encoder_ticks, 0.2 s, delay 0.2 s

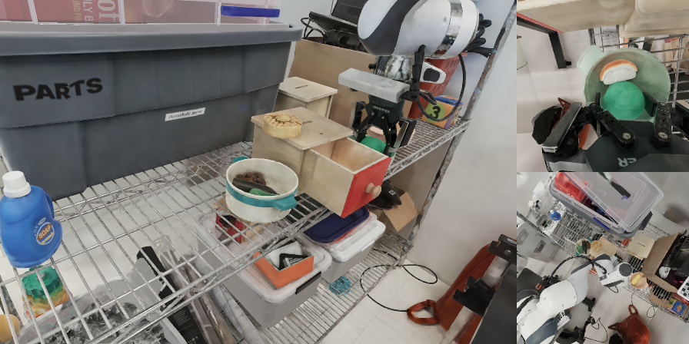R joints -7 59 -20 -79 24 133 60, 660 -266 37, -3 3 -100, 100 -8 -4, 70. Camera 357 382 353, 61 -60 -51, -65 -75 10
1970,2725,1821,1146,2319,3557,2734,70

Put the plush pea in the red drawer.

1958,2739,1833,1160,2332,3573,2733,70
